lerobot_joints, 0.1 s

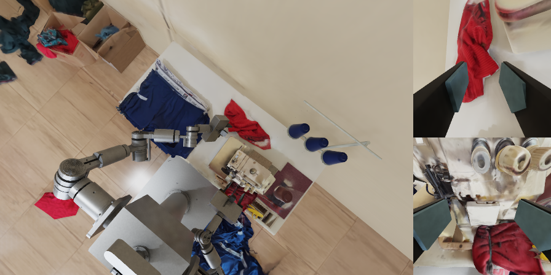R joints 89 -94 24 106 -58 -79 -119, 352 -186 140, 89 1 -46, 1 -100 0, 82. L joints -126 -101 147 -58 -13 47 38, 589 52 69, 50 -44 -74, -84 -5 -54, 40. Camera 369 26 1308, 9 7 -99, 63 -78 0
{"right_j1.pos": 89.3, "right_j2.pos": -94.1, "right_j3.pos": 23.7, "right_j4.pos": 106.0, "right_j5.pos": -57.6, "right_j6.pos": -79.0, "right_j7.pos": -119.0, "right_grip.pos": 100, "left_j1.pos": -125.9, "left_j2.pos": -100.9, "left_j3.pos": 147.1, "left_j4.pos": -58.2, "left_j5.pos": -13.4, "left_j6.pos": 47.0, "left_j7.pos": 37.6, "left_grip.pos": 48}

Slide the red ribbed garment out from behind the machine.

{"right_j1.pos": 89.3, "right_j2.pos": -94.1, "right_j3.pos": 23.7, "right_j4.pos": 106.0, "right_j5.pos": -57.6, "right_j6.pos": -79.0, "right_j7.pos": -119.0, "right_grip.pos": 100, "left_j1.pos": -125.9, "left_j2.pos": -101.2, "left_j3.pos": 147.0, "left_j4.pos": -57.2, "left_j5.pos": -13.3, "left_j6.pos": 45.9, "left_j7.pos": 37.7, "left_grip.pos": 48}
